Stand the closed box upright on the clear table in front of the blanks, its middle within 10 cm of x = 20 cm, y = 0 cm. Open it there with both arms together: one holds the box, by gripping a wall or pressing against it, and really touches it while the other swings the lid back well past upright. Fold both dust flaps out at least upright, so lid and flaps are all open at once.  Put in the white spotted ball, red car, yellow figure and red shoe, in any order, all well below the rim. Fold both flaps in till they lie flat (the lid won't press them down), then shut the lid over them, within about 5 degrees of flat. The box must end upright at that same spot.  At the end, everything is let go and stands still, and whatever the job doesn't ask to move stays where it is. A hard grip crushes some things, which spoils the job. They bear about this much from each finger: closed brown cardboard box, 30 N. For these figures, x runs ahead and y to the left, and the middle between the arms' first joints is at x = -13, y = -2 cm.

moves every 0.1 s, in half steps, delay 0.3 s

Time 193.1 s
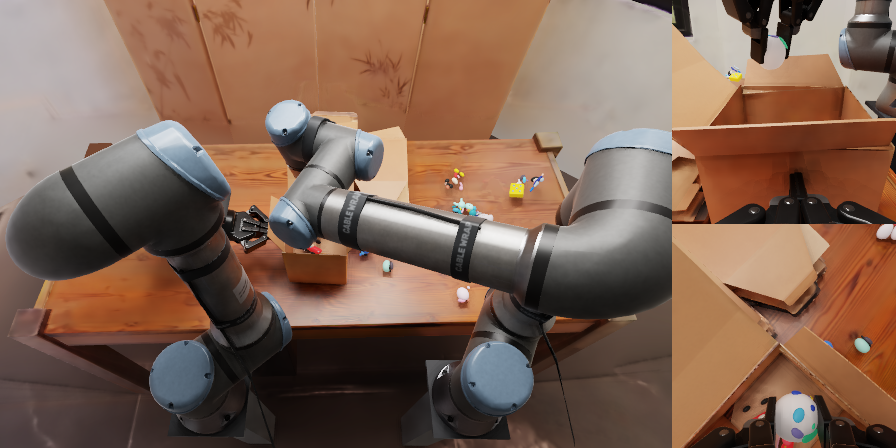C558 R497704380523596513564494423032 L469720374596527497498496400000

R493654483
R497606487
R502564492
R503534495
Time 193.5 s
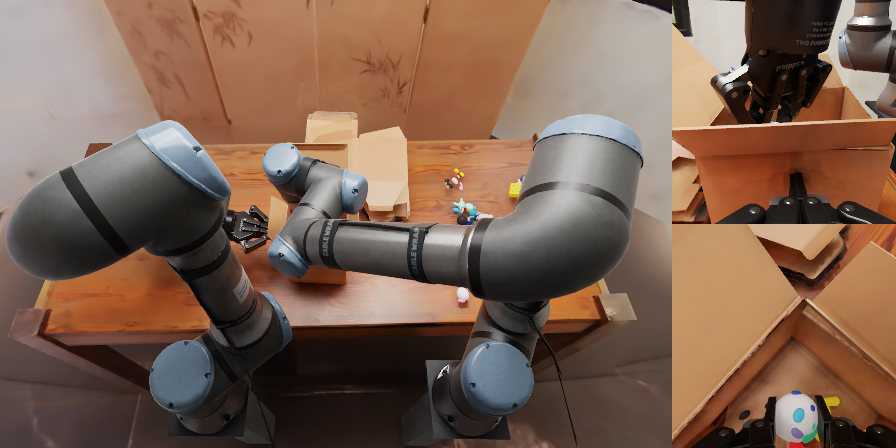C558 R493727380523596512564494423032 L469720374596527497498496400000

R504518497
R503510499
R503506499
R503504499
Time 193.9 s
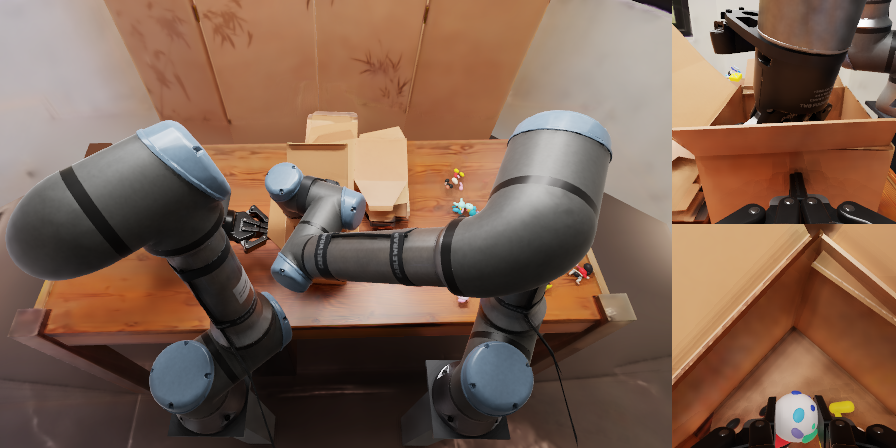C558 R493737378523596513564494423032 L469720374596527497498496400000

hold
hold
hold
R500496500500500500514
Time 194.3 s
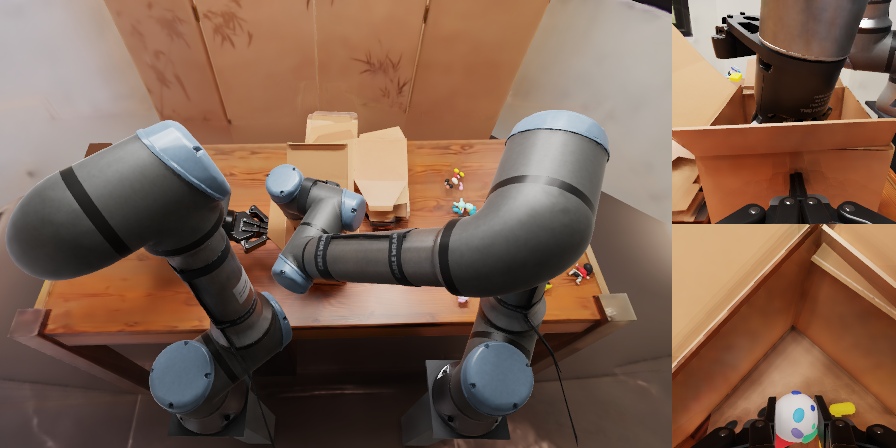C558 R493738378524596512564494423032 L469720374596527497498496400000

R499494502500500500512
R499494502500500500512
R497494501500500500512
R497494501502500501508
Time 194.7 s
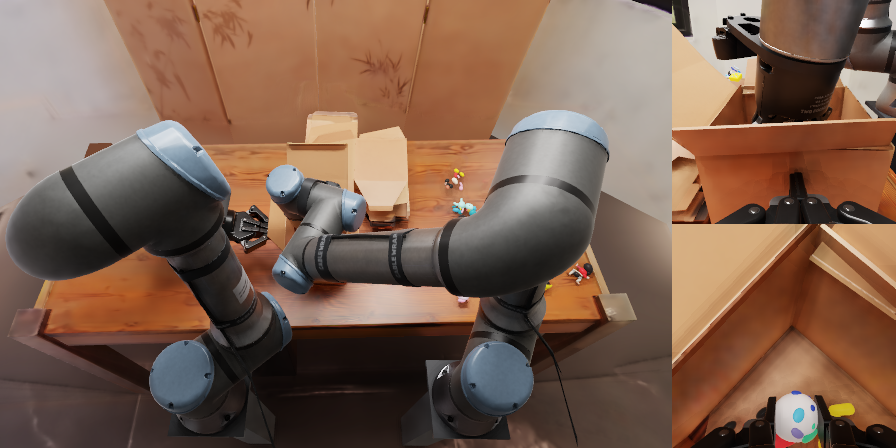C558 R493738378524596512564494423032 L469720374596527497498496400000

R497496501
hold
hold
hold
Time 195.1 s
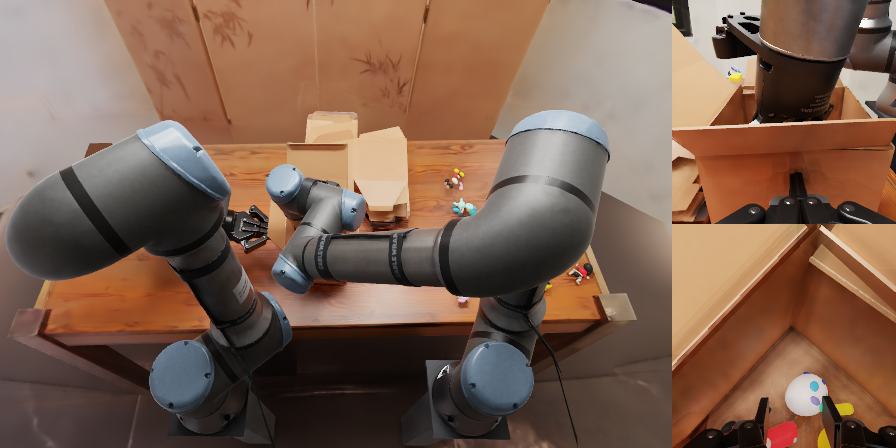C558 R493738378524596512564494424044 L469720374596527497498496400000

hold
R501482498
R499434493
R504368484
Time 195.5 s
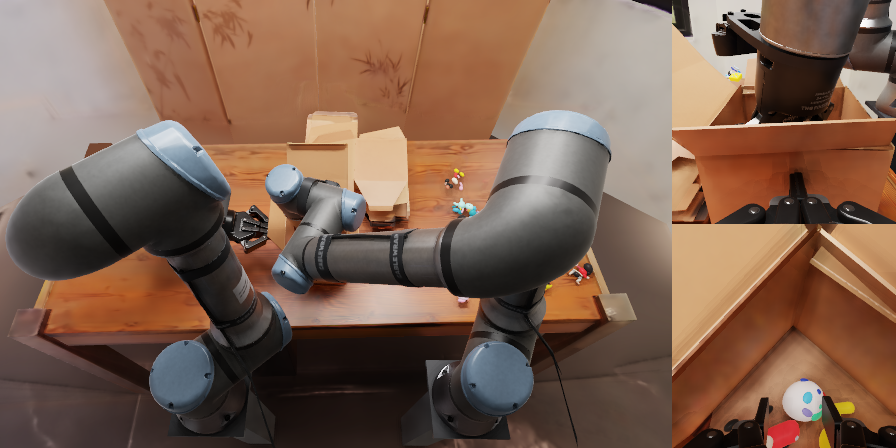C558 R493737378523596513564495423044 L469720374596527497498496400000

R515302471
R532258460
R530302464
R542310461
R540352466
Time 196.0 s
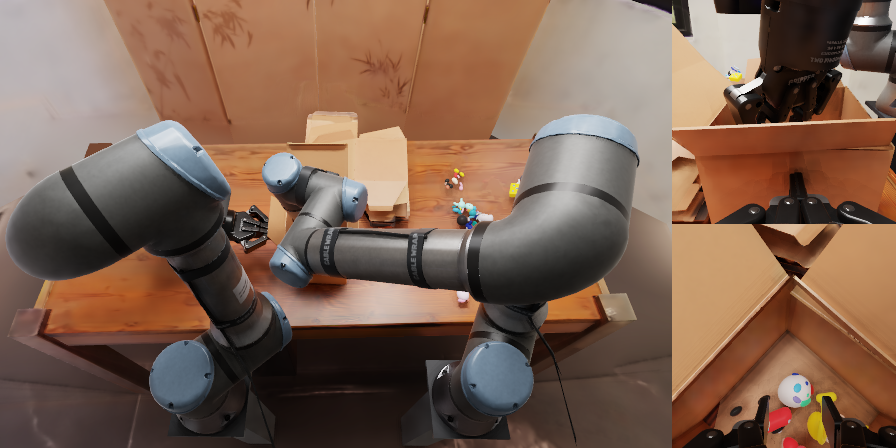C558 R493724377524596513564495423044 L469720374596527497498496400000

R531396475
R522434484
R512464490
R505482494
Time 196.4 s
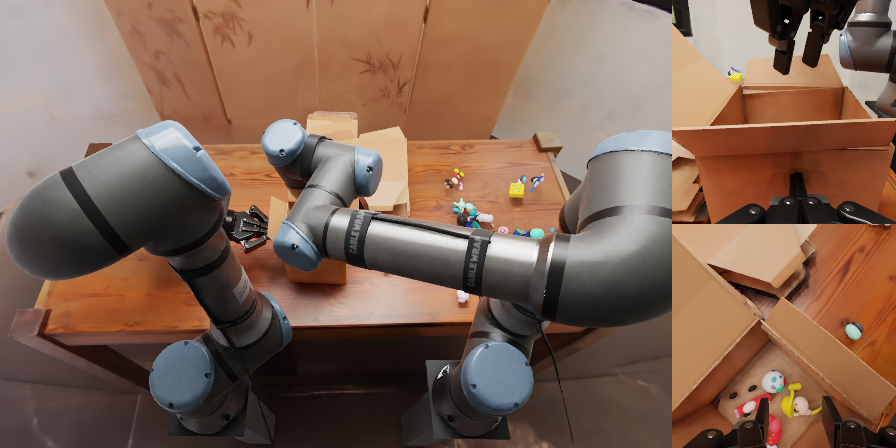C558 R497701372523596513564495423044 L469720374596527497498496400000

R502492496
hold
R497504501
R496506503
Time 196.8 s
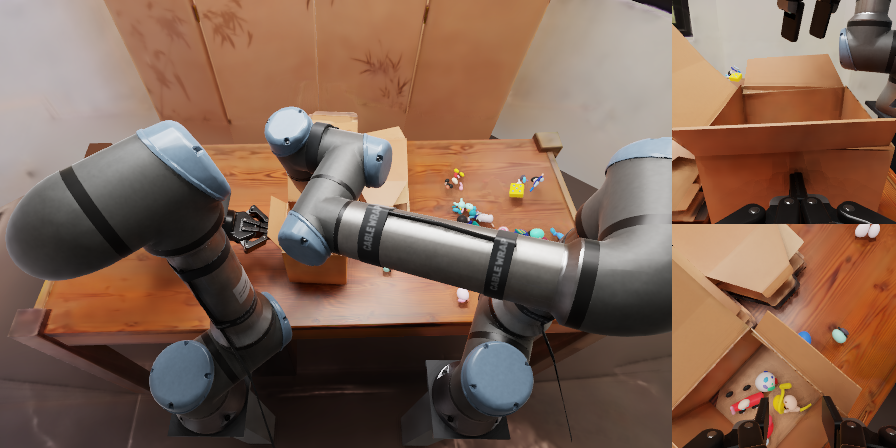C558 R500694371524596513564495423044 L469720374596527497498496400000

R496506503
R496506503
R499506502
hold
hold
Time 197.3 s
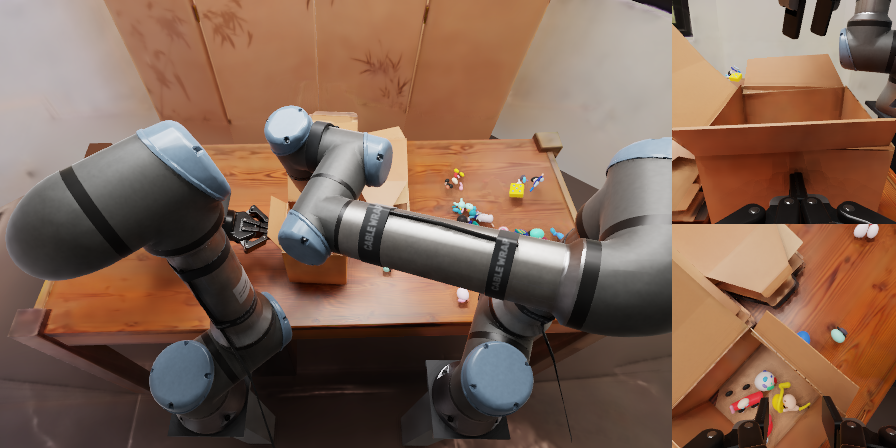C558 R499694370523596513564495423044 L469720374596527497498496400000

hold
hold
hold
hold
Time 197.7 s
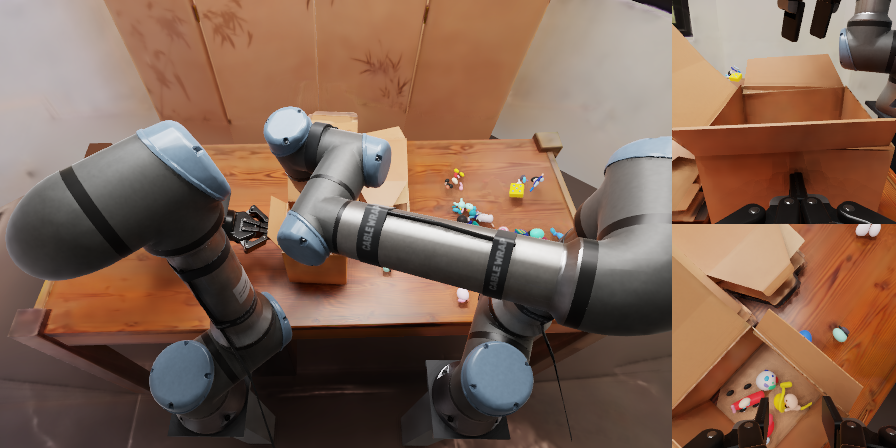C558 R499694371523596513564495423044 L469720374596527497498496400000

hold
R506498501504484502460
R511498501505468503460
R513498500509454505460
R514498498510446507490
R516498499512440508471
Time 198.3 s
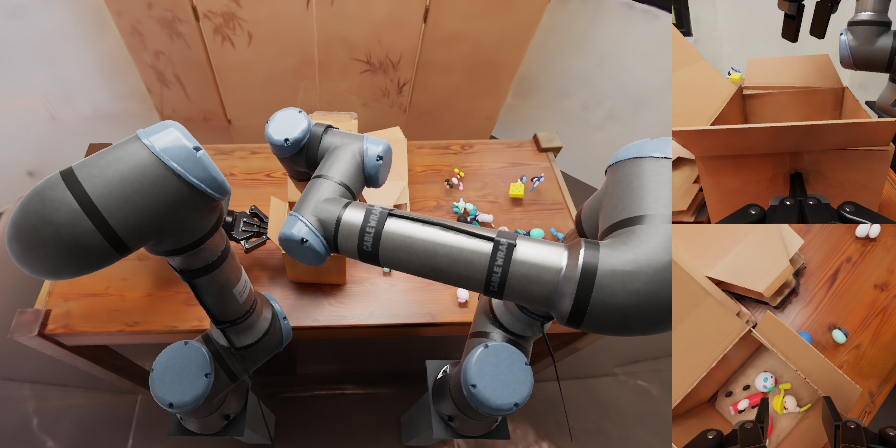C558 R500694371523596514565495425044 L469720374596527497498496400000

R518498500512438508485
R518498500514438507500
R518498500514438507500
R516498499514438507500
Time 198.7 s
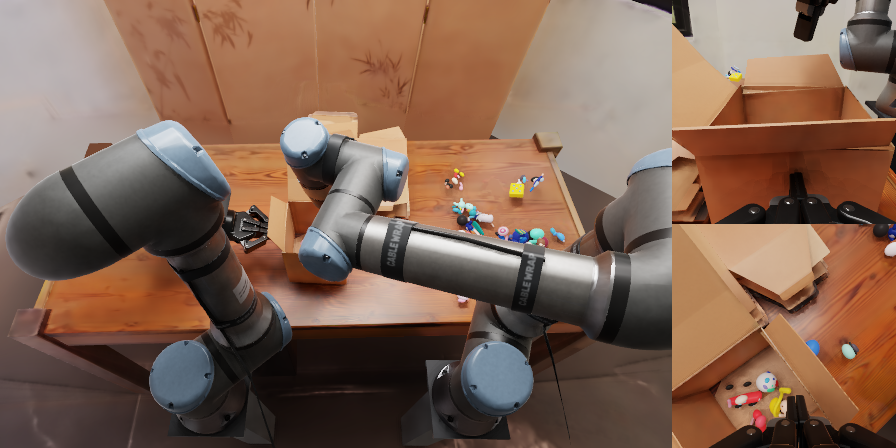C558 R502694371517596522580499440004 L469720374596527497498496400000

R516498499514436507500
R516498499513436509500
R516498499513436509500
R519498498513436509500
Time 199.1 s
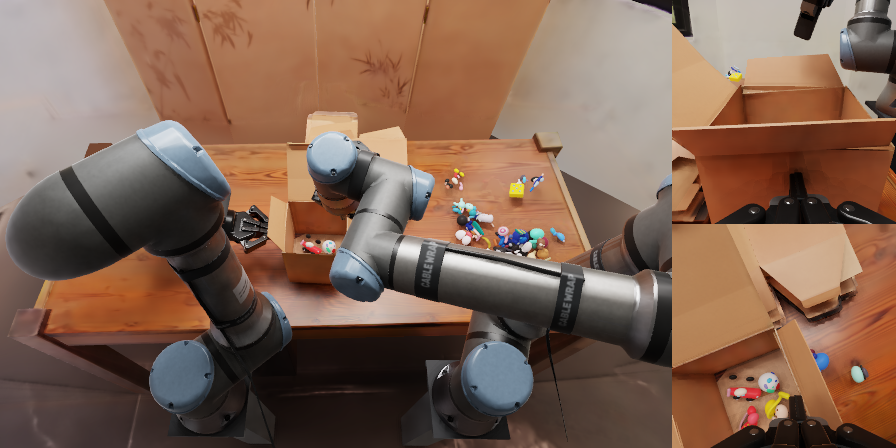C558 R504694371507595530593505463001 L469720374596527497498496400000

R519498498514438507500
R519498498514438507500
R519498498514438507500
R519498498514436507500
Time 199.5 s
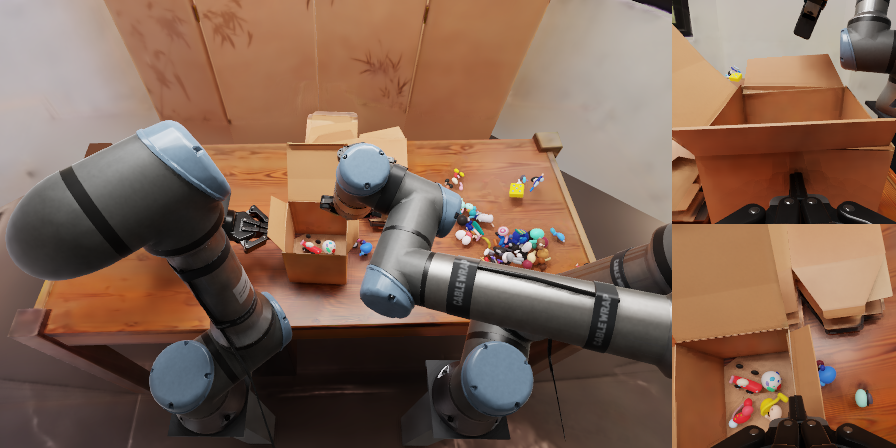C558 R507694371495593536599510489001 L469720374596527497498496400000

R519498498513436509500
R519498498513436509500
R517498497513436509500
R517498497514436507500
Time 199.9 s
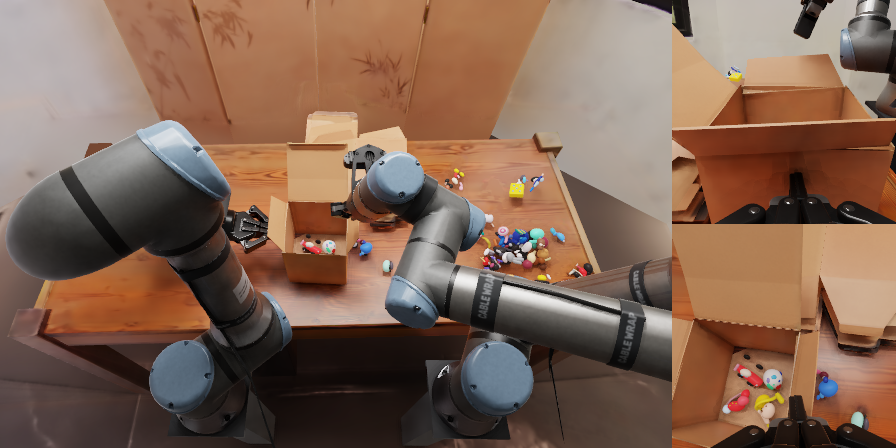C558 R509694371482591538598512516001 L469720374596527497498496400000

R517496497514438507500
R517496497514438507500
R519496498514438507500
R519498498513436509500
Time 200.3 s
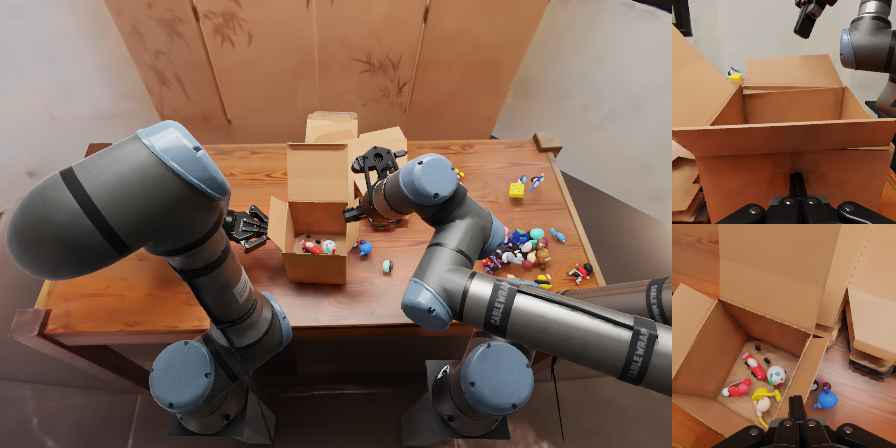C558 R511694370469588536590514542001 L469720374596527497498496400000

R520498497513436509500
R520500497513436509500
R518500496515438510500
R518500496515438510500
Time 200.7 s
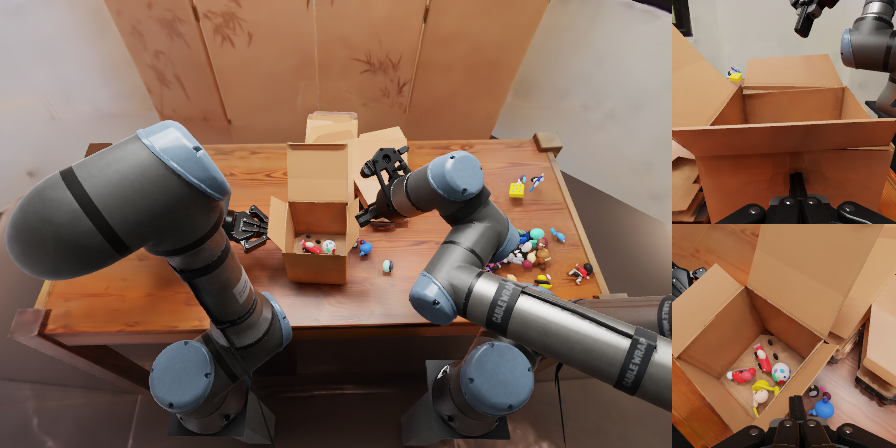C558 R514693370458585531575513565001 L469720374596527497498496400000

R517502497514438512500
R517504497516438513500
R517506497515438514500
R517510497516440517500
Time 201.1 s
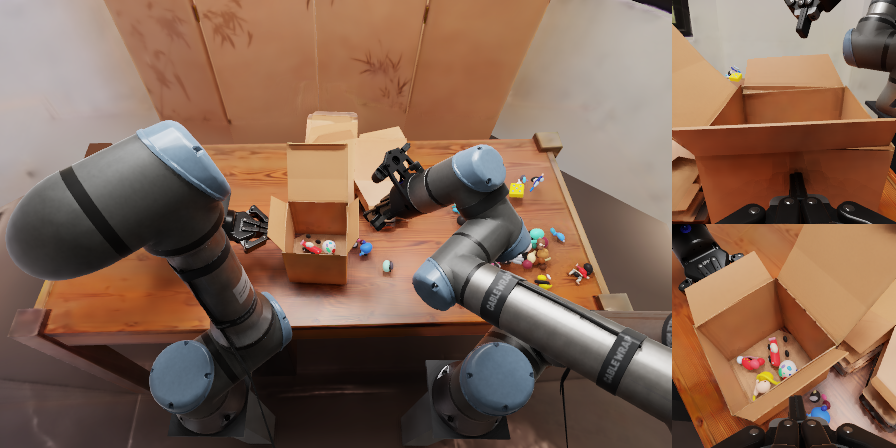C558 R516694370447582523555512583001 L469720374596527497498496400000

R517514497517440520500
R514524498517448524500
R510530498515456528500
R507530499511466526500
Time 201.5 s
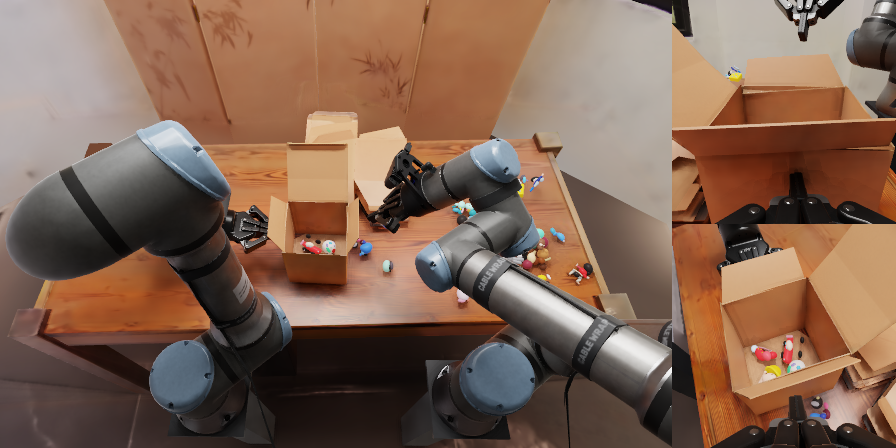C558 R519695369439578513531509595001 L469720374596527497498496400000

R504536497509478527500
R501540498506488528500
R498540499504494527500
R494536499503498520500 L495490497501500507500
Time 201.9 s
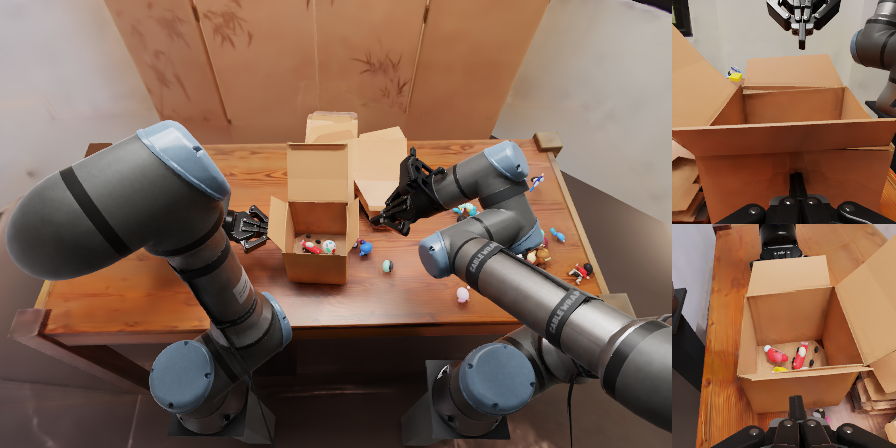C558 R520698369429570505511505599001 L469720374596527497498496400000

R489532499502498514500 L489480495500502513500
R487524498501500507500 L488476494501502516500
R482520500 L484470492501504521500
R479516501 L479466492502504523500
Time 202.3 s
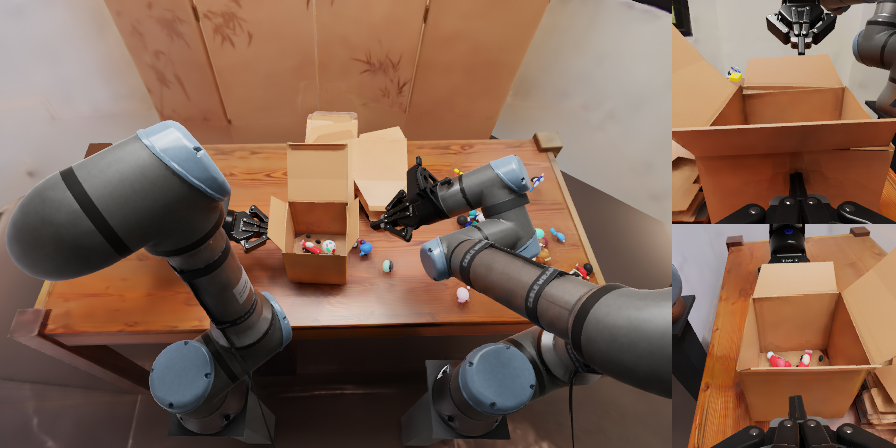C558 R520703369422563503507504600001 L469720374596528497498496400000

R479512501 L481468493503504521500
R477510502 L481466493502504523500
R475508501 L479464492501504525500
R475504501 L481468493500504522500
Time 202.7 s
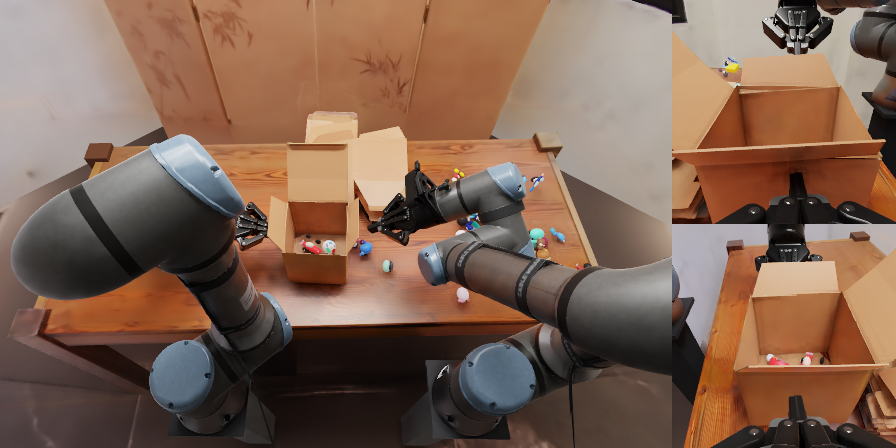C558 R518705369421561503507504600001 L467717373593536496497496400000

R473502500 L482466491502504523500
R472500502 L482464491501504525500
R475500501 L484468492502504523500
R474492503 L494466495501502516500
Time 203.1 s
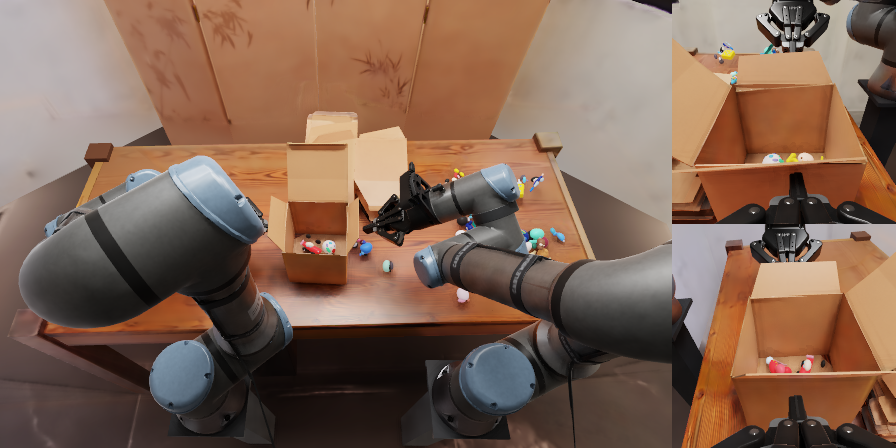C558 R515706369421561504507504600001 L464713372589544494496497400000

R474482503 L502466496501502512500
R471476503 L514468498
R469472504 L522468500
R464474504 L530472499
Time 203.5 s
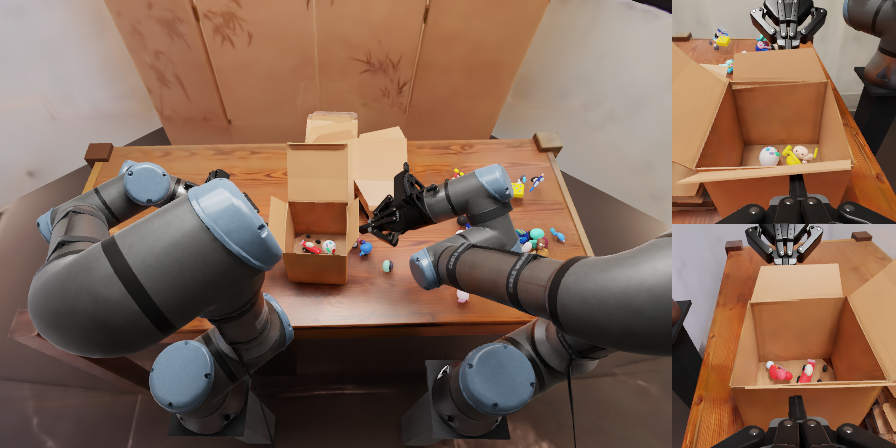C558 R513706369421561503507504600001 L463709371585552493494497400000

R460478504 L534476499
R458484503 L538482499
R455488504 L541486498
R455496504 L542494497
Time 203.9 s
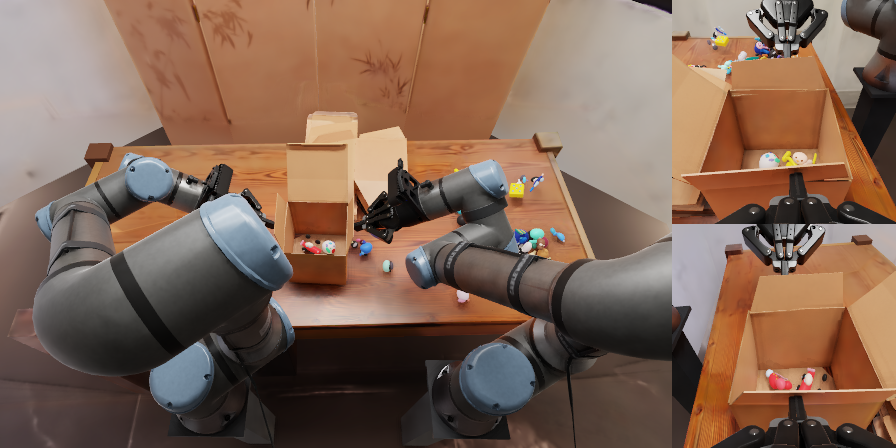C558 R509704369421561503507504600001 L465705371584554493494497400000

R455502504 L544500498
R455508504 L542506497
R456512502 L542512497
R458518503 L540518496
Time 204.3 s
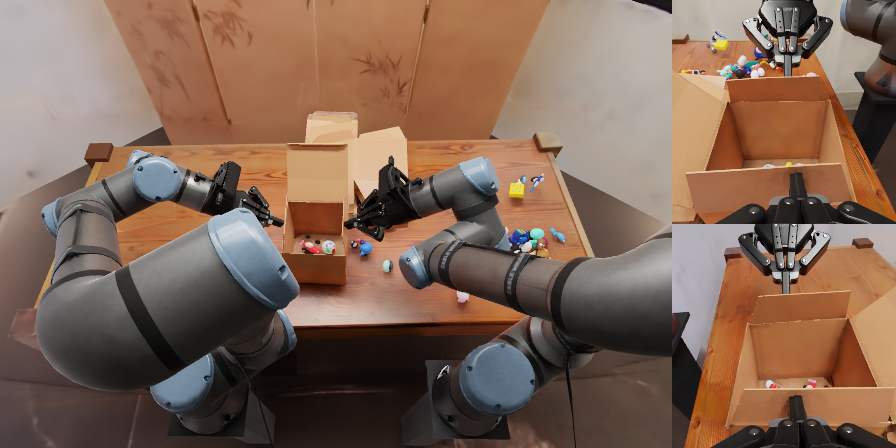C558 R504702370421561503507504600001 L470703371584554493494497400000

R461522502 L538522497
R465528502 L535526498
R468530502 L531530496
R477528502 L524528497
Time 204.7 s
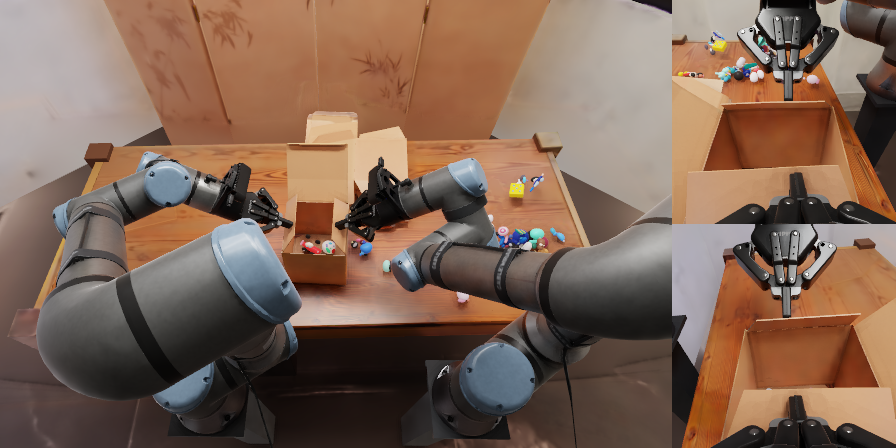C558 R499704370421561503507504600001 L475704371584554493494497400000

R482524500 L519524498
R489520499 L513522497
R492516498 L510518498
R494512499 L503506504
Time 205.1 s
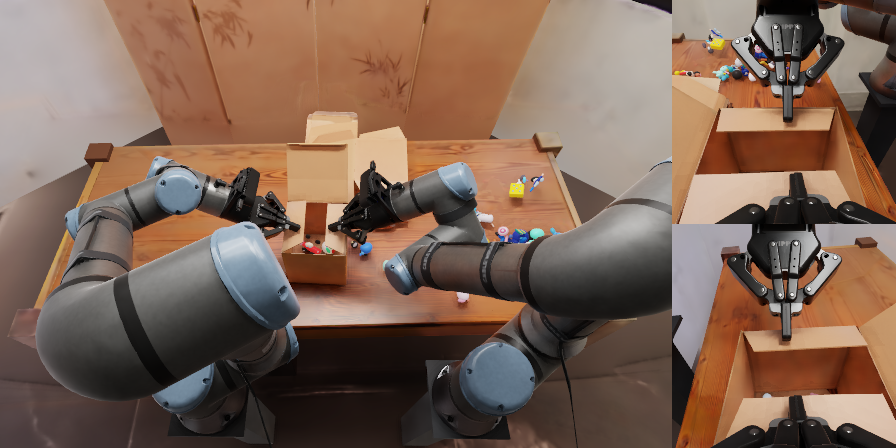C558 R496707370421561504507504600001 L478708371584554493494497400000

R496508498 L495496509
R496506498 L491486513
R498504499 L487482516
R498504499 L486480515
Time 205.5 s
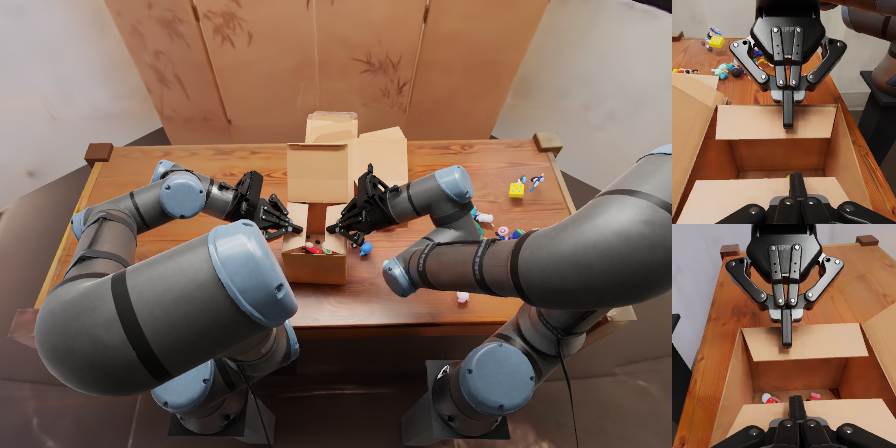C558 R495709370421561504507504600001 L479710370584554493494497400000

R498504499 L486480515
L486480513
L489482512
L489484512
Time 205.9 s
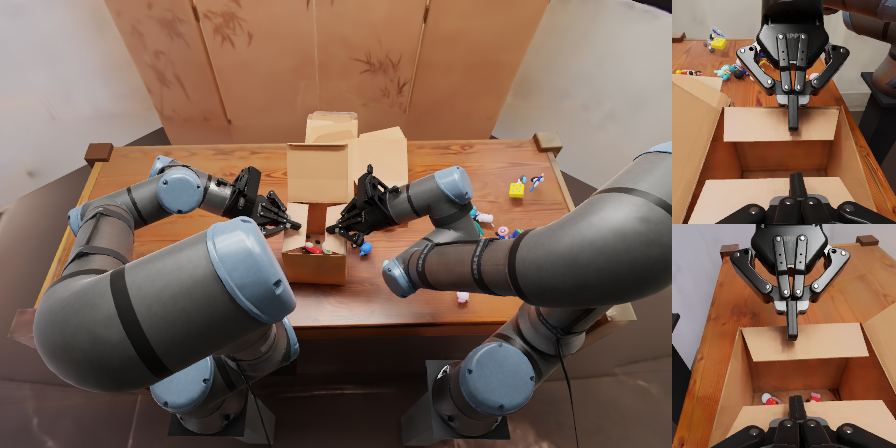C558 R495710370421561504507503600001 L478708372584554493494497400000

L490486511
L491488509
L491488509
L492490507
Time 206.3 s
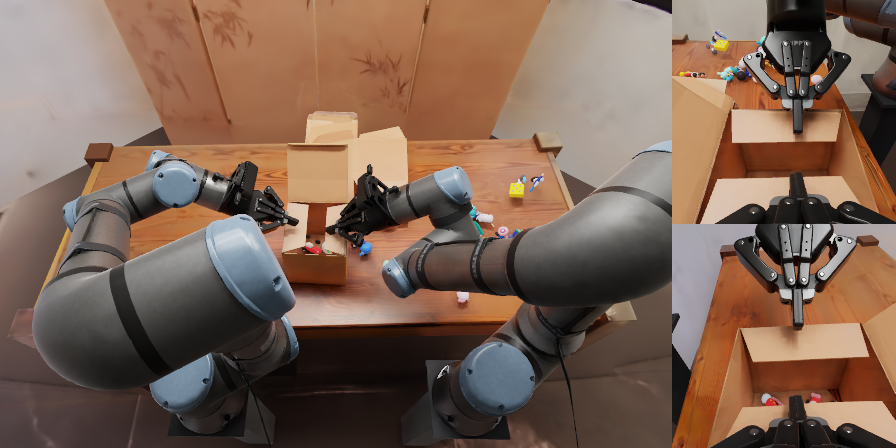C558 R495710370420561504507503600001 L477706374584554493494497400000

L494490508
L495490506
L495492506
R500504500 L495492506
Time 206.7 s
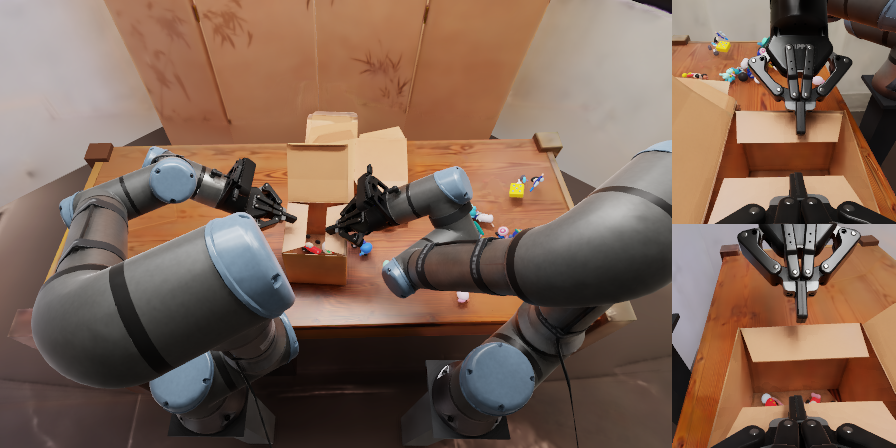C558 R494710370420561504507503600001 L476704375584554493494497400000

L495494506
L495494504
L495494504
L495494504
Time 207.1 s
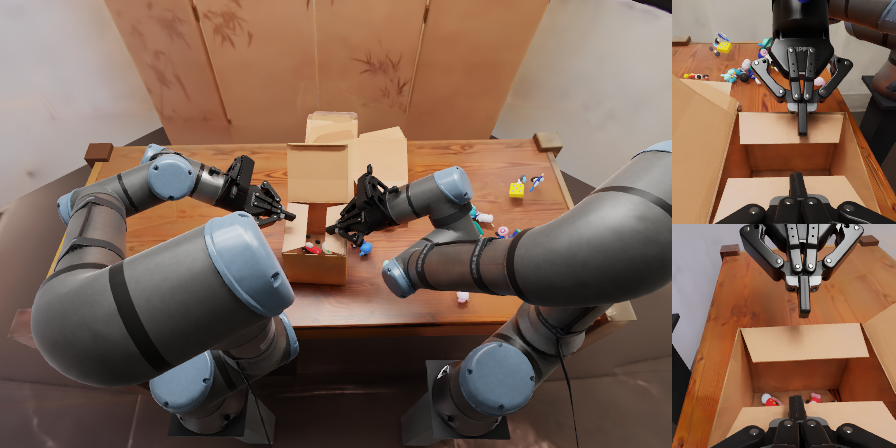C558 R494710370420560504507503600001 L475703375584554493494497400000

L495494504
L495494504
L495494504
L495494504
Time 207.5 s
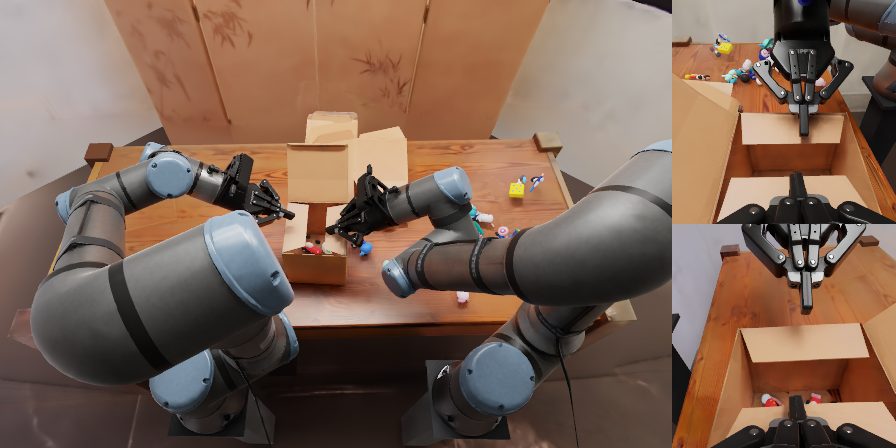C558 R494710370420560504507503600001 L475702376584554493494497400000

L495494504
L495494504
L496496503
L496498503
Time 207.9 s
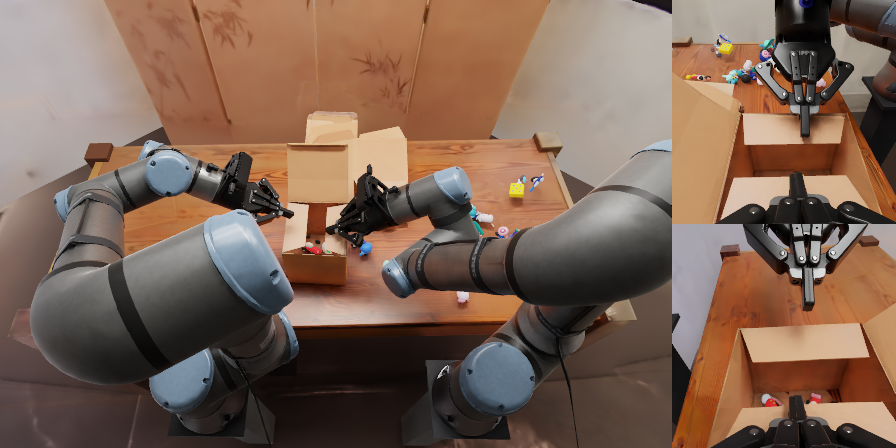C558 R494710370420560504507503600001 L474702376584554493494497400000

hold
hold
hold
hold
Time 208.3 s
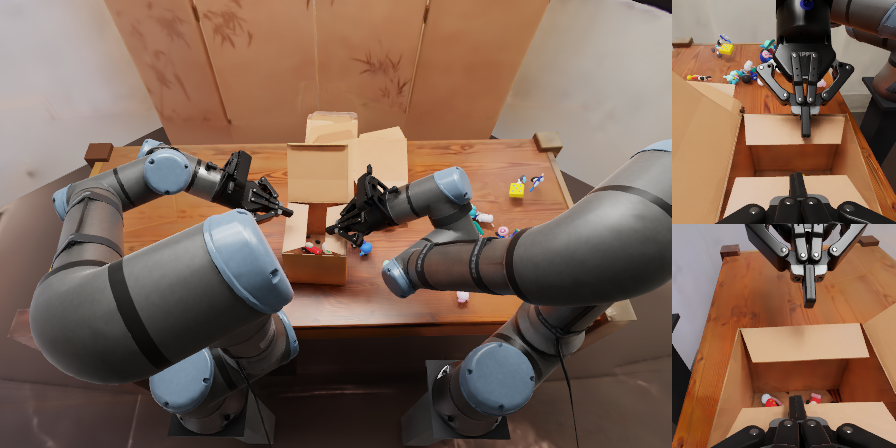C558 R494710370420560504507503600001 L474701377584554493494497400000

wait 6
L495500509
L492502521
L487502529
L484502537
L481502542
L481504542
L478504543
L478504543
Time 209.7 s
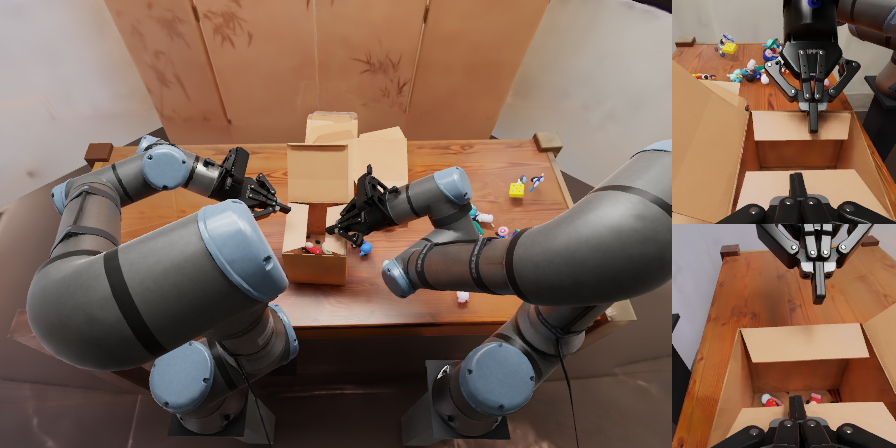C558 R494710370420560504507503600001 L472701380584554493494497400000

L479504541
L480504544
L480504544
L481502542
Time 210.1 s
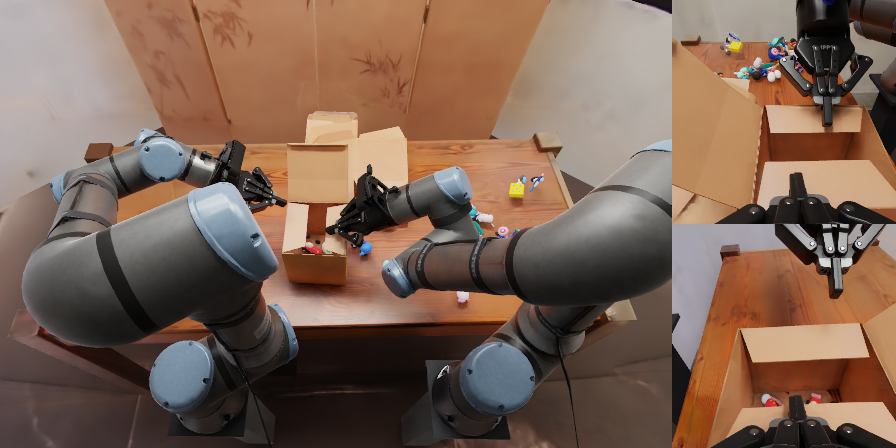C558 R494710370420560504507503600001 L470702385584554493494497400000

L481502542
L480502544
L481502542
L482504545
